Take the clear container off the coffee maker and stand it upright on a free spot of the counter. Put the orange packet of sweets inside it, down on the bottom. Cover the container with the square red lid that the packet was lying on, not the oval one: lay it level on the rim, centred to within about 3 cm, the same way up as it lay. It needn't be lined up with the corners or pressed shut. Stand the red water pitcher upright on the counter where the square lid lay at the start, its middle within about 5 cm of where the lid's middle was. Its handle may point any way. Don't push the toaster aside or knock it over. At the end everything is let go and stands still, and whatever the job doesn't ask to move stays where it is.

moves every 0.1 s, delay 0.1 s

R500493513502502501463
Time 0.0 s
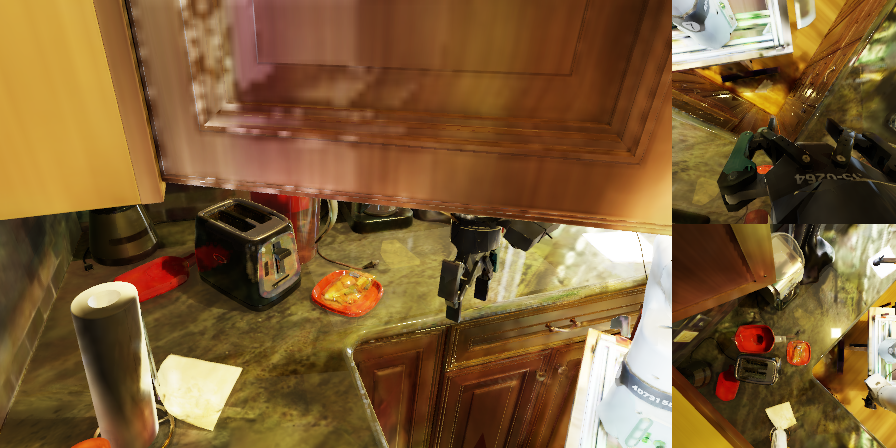C529 R547621391500598482433486427089e662528377

R501487527504504502463
R501480540505506504466
R501474547506508505476
R502471549507508505486
R503476536506505504500
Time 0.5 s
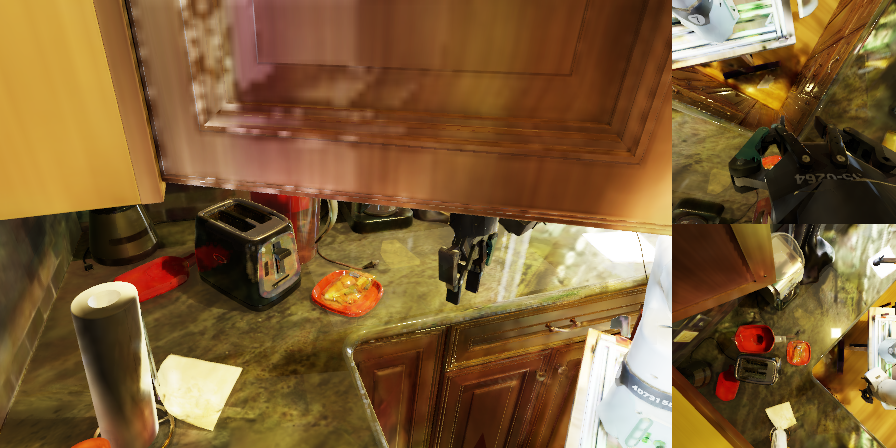C529 R547617401496599485429487431054e663528376

R503476535506505503500
R504476537506505503500
R504473543507506503500
R504477536506505503500
R504476537506505503500
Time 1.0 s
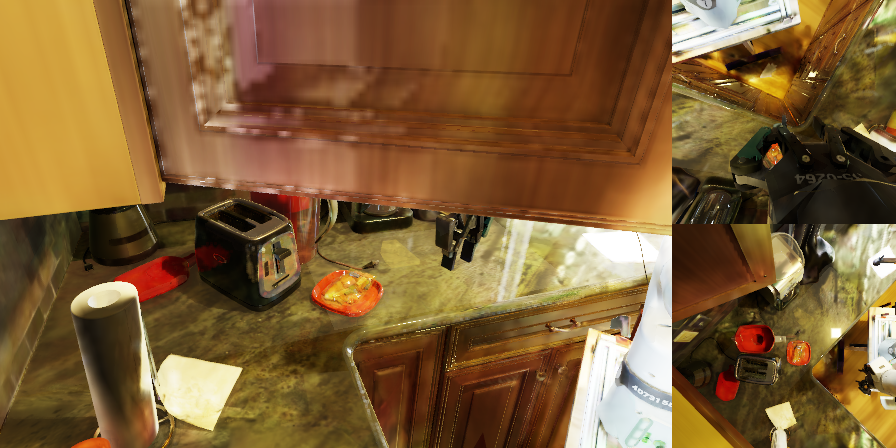C529 R547610414490599493424488436052e664529374

R504476539506506503500
R504473544507507503500
R503477537506505503500
R503477538506505503500
R502476540506506503500
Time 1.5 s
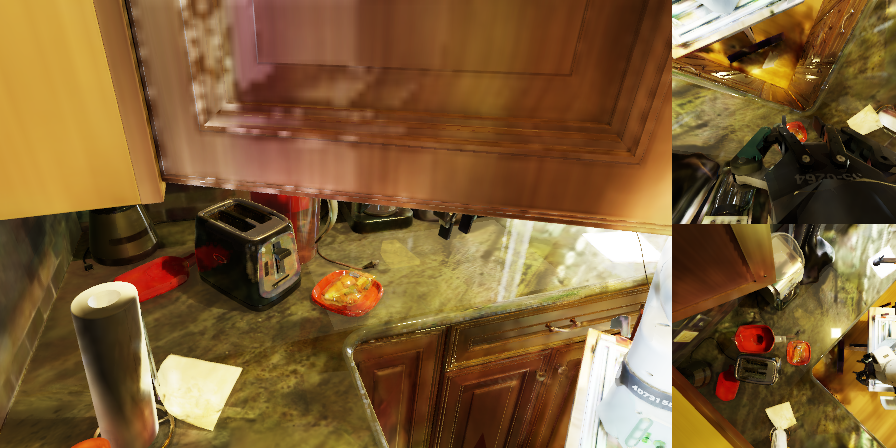C529 R548603427486599500420489441052e664530372

R502474545507506504500
R502478537506505503500
R501478538506505503500
R501477541506505503500
R501475547507506503500
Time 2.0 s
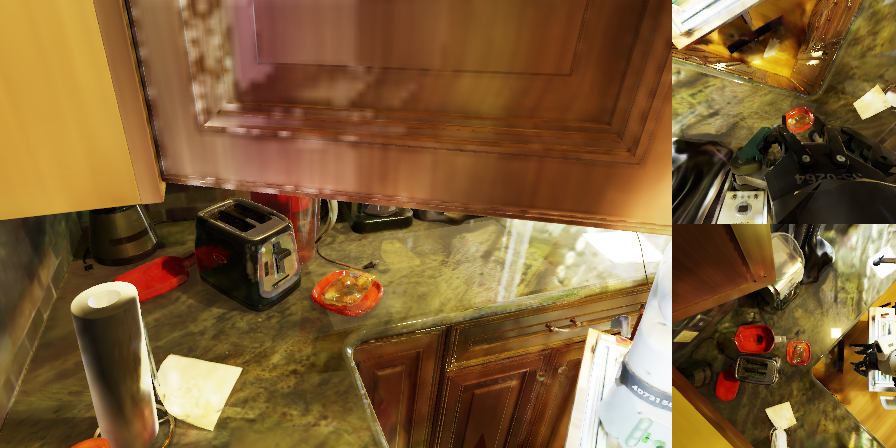C529 R548596440482598507416488446052e663530371

R500479539505505502500
R499479540505505502500
R498478543506506502500
R499476548507506503500
R499480540505505502500
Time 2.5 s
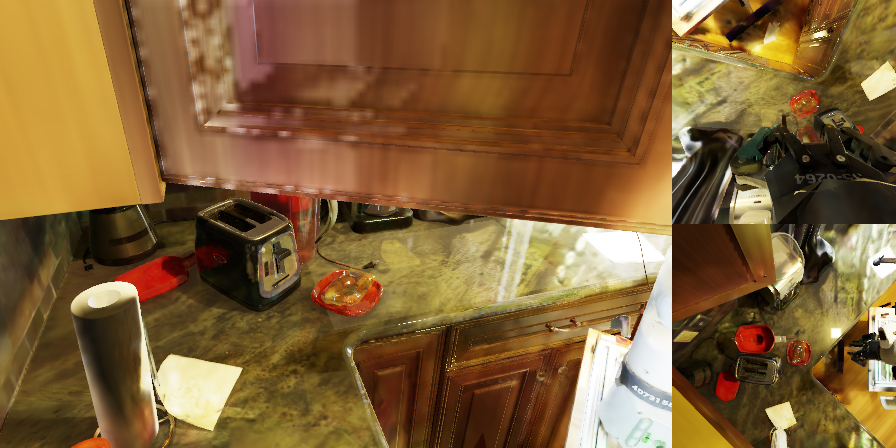C529 R549589453478596515413488452052e660529371

R500480541505506502500
R499478543506506502500
R499476548507507503500
R499480540505506502500
R499480541505506502500
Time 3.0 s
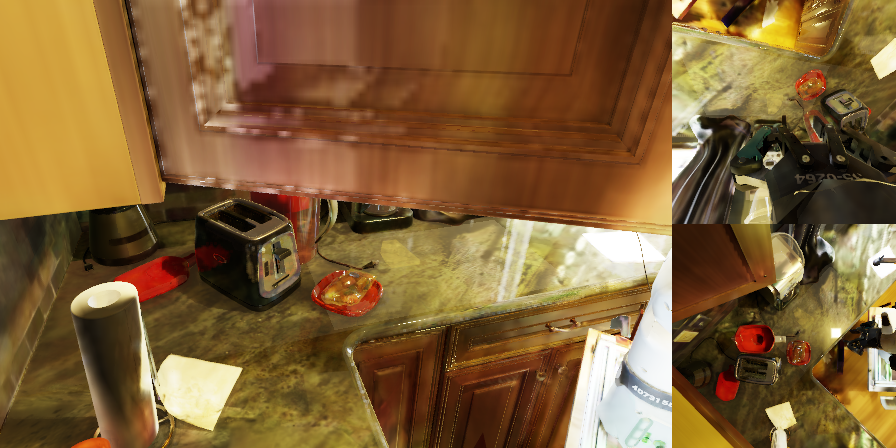C529 R549582467475594523410487457052e656527372

R499478544505507502500
R500475548506508503500
R500480540505507502500
R499480541505507502500
R499479544506507502500
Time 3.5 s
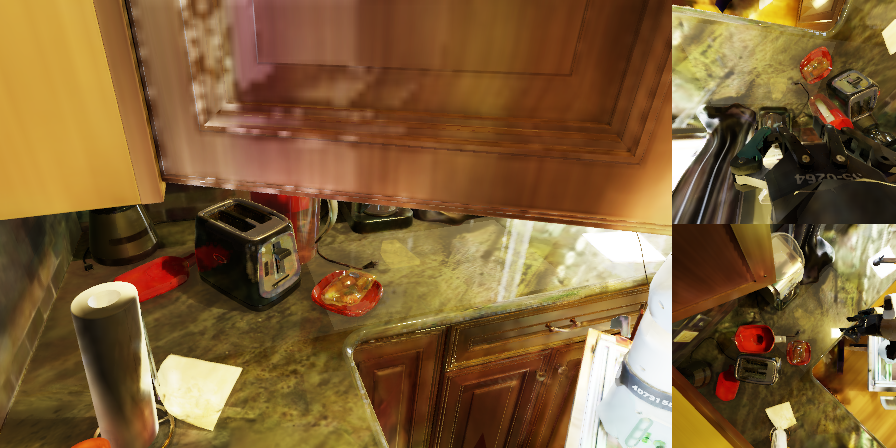C529 R550575480473592530408486463052e652526375

R499476549506508503500
R499480541505507502500
R499480542505507502500
R498480545505507502500
R498478550506508503500
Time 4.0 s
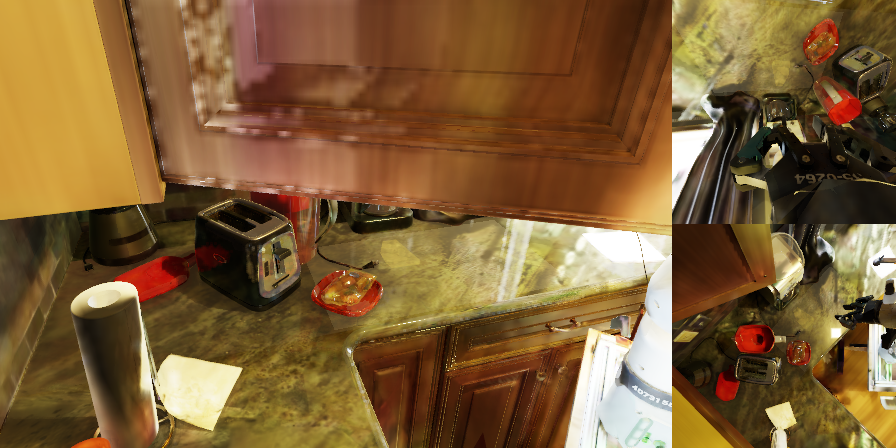C529 R550569493472588537406484469052e648524379

R498482543505507502500
R497483544505507502500
R496483547505507502500
R496481552505507502500
R497485544504506502500
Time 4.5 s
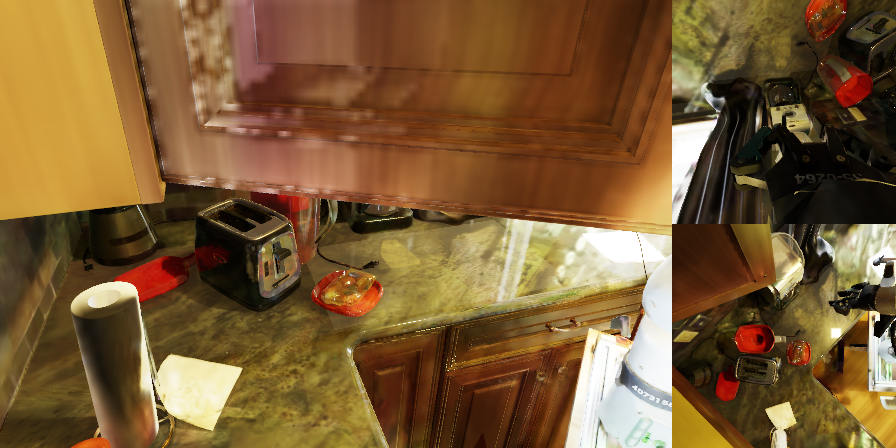C529 R550563507472585545405482475052e643523385

R496485546504506502500
R494485548504506502500
R494484553505506502500
R495487545504505501500
R494489547504505501500
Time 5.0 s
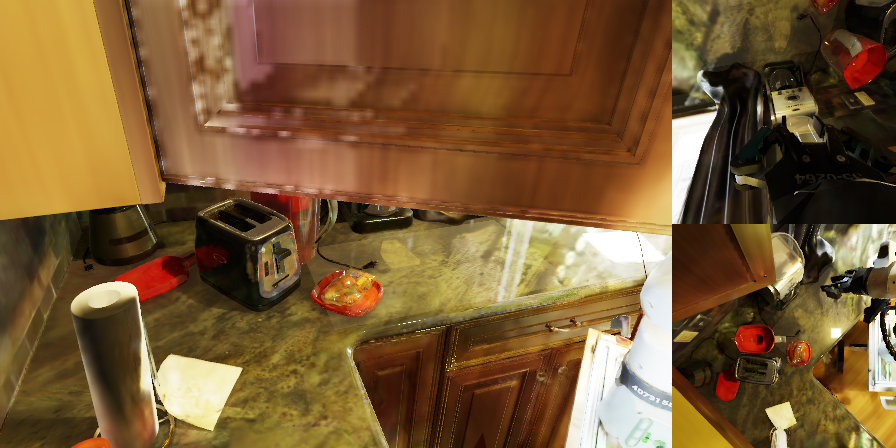C529 R549558522471582550404479479052e637522393

R492488550504506501500
R492487555505506502500
R493489546504505501500
R492491548504505501500
R491491550504505501500
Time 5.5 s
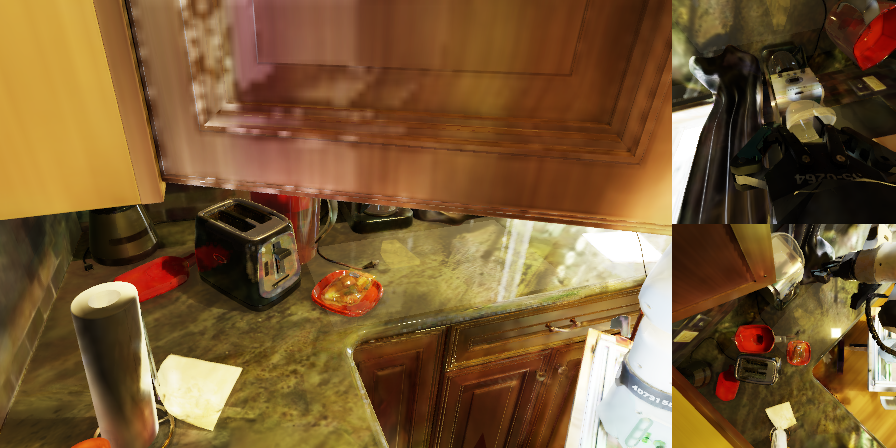C529 R547556536472579554404478483052e630523402

R490490553504505501500
R492492547503505501500
R492492544503504501500
R493493540503504501500
R493492536503503501500
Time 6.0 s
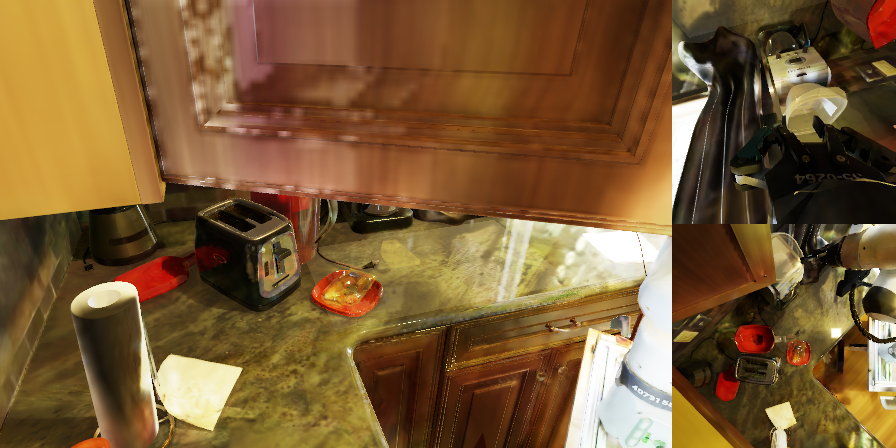C529 R544554550473577558404477486052e624526411

R494493532502503501500
R494493528502503501500
R495494524502503501500
R496495521
R497496519
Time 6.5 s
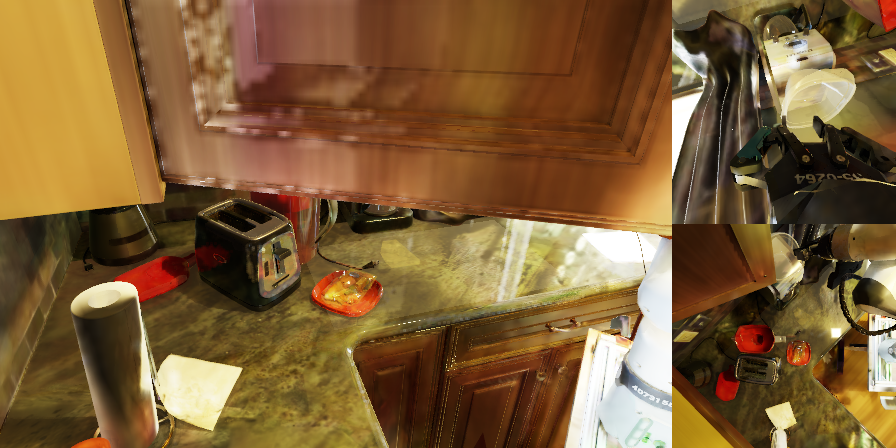C529 R542553558474575560404476488052e620528418

R498496518
R498496518501502501500
R499497515
R499497512
R499497509
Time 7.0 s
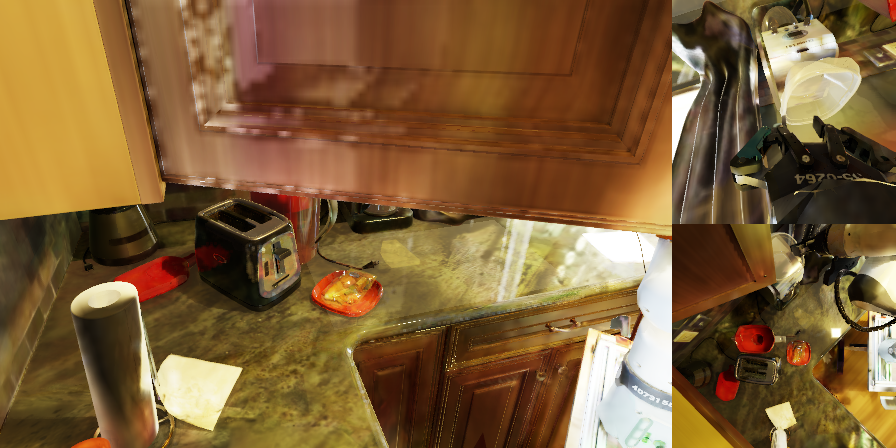C529 R542552561474575561404476488052e618530421

R499497508
R500498507
R500498506
R500499505
R500500503
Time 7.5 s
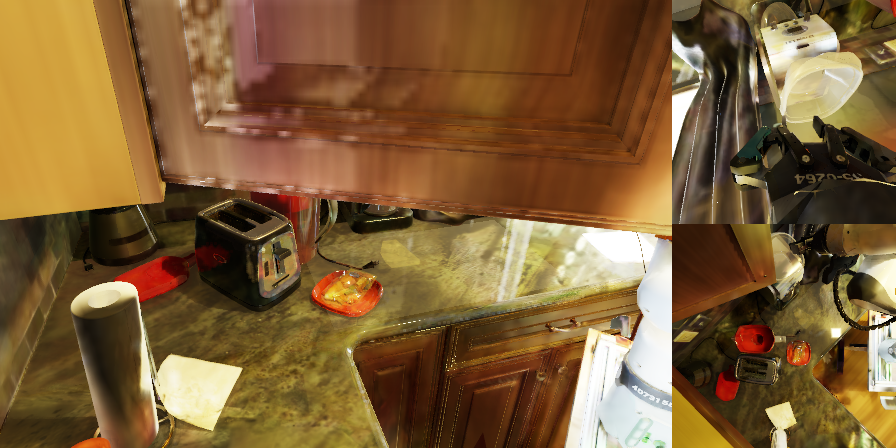C529 R542552563474574562404476489052e618530422

hold
hold
hold
hold
hold
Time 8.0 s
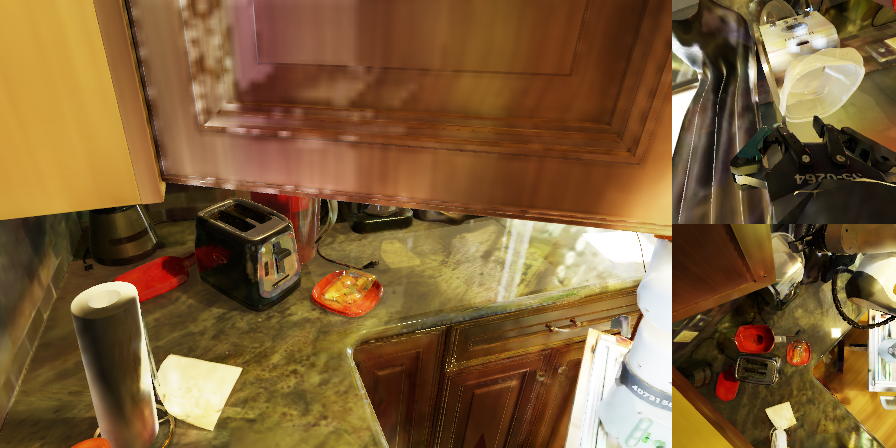C529 R541552564474574562404475489052e617531423

hold
hold
R505509499500504500500
R510518498501508500500
R512526498501510500500
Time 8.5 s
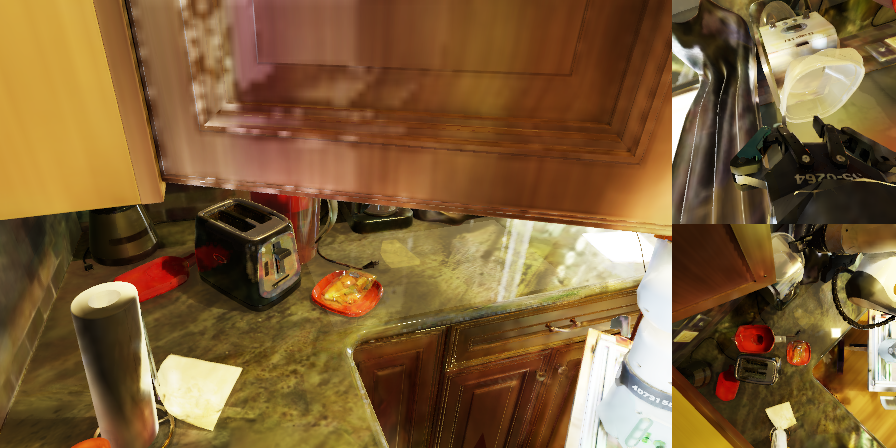C529 R542552564475575562404475491052e617531423

R511530497502509499500
R506529497503506500500
R503526496503503500500
R501524495503501500500
R500523495503500500500
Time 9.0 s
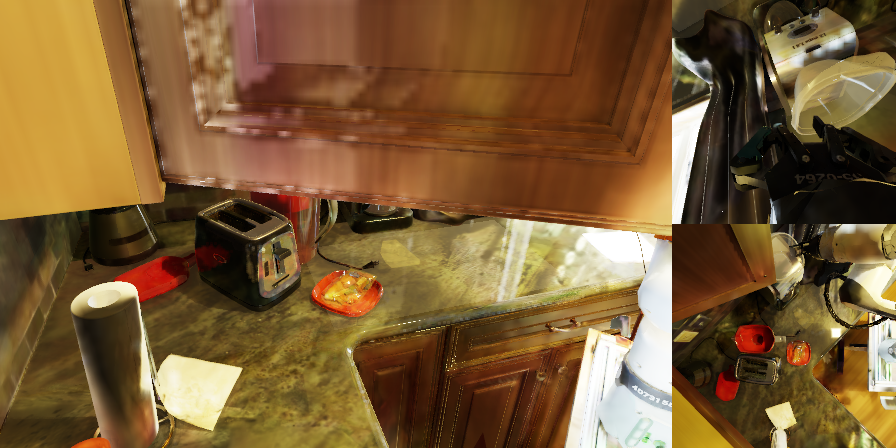C529 R544563565481575563403475501052e617531422

R500516495503500500500
R501509495503499500500
R501503495503499500460
R501501495503499499460
R501500494503499499460
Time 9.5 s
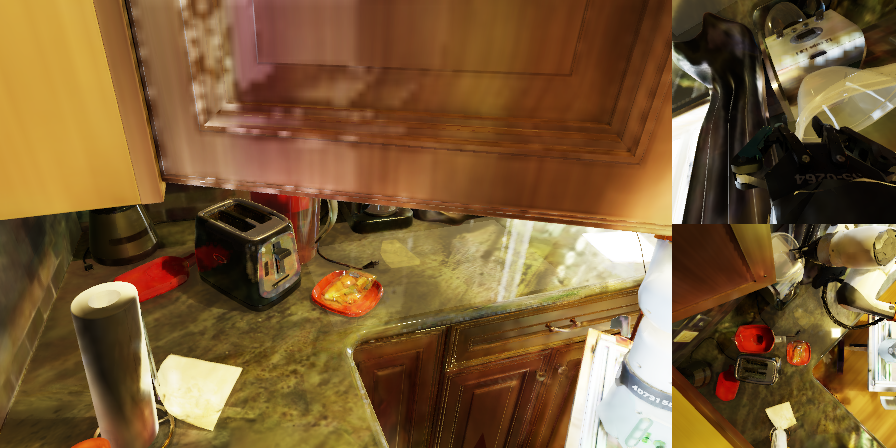C529 R544568565481575563403475502044e617531422

R501500494503499499462
R501501494502499500472
R502501494501500500481
R502501496501500500487
R502500498500500500487
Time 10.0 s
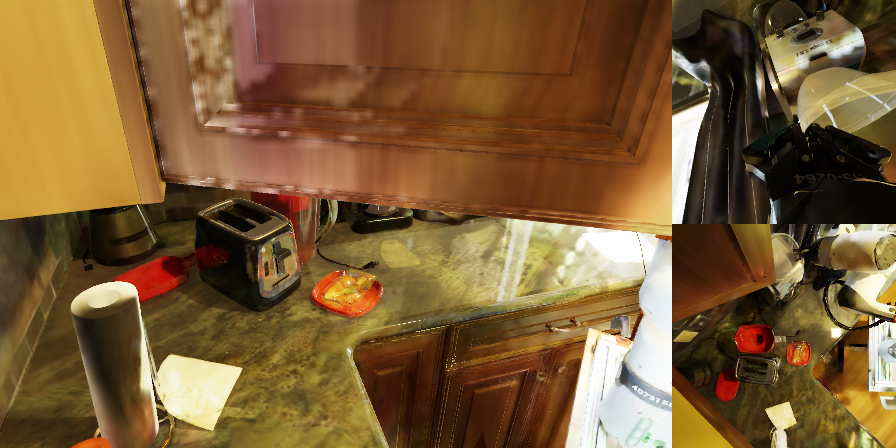C529 R544568564481574565403475500013e618530421

R501500499500500500487
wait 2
R499500502
R499500502
R499493499
R499486496
R499478493
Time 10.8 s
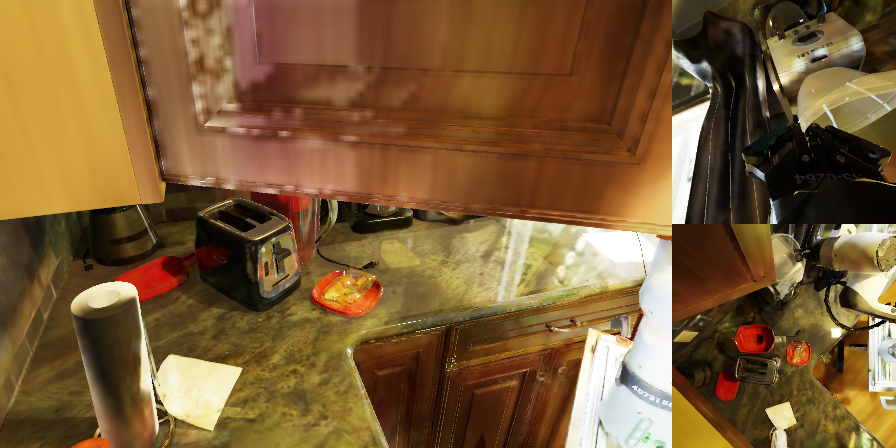C529 R545567563481573565403475500013e619529420

R499472490
R500478492
R500485495
R500493499
R500497501
